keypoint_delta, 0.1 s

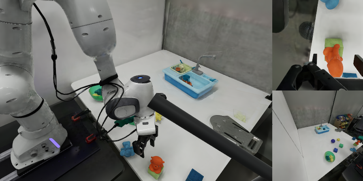R 49 606 328, 9 97 -20, 67 9 74, 72. Camera 752, 0 63 78, 100 0 0

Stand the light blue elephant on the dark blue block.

R493502505460506525508501506
